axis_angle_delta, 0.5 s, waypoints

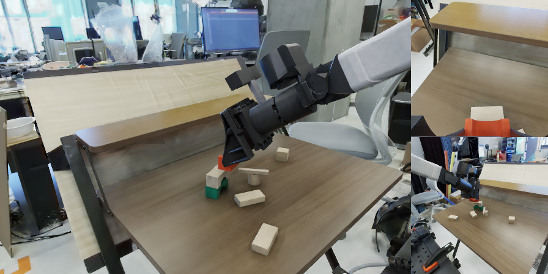R 632 65 101, 77 32 -55, 38 -93 0, 55. Camera 240 419 353, 76 -55 -36, -59 -80 -3

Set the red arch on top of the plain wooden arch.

position: 2.0 0.9 0.0; rotation: 0.13 -0.90 0.42 2.4; gripper: 4.4
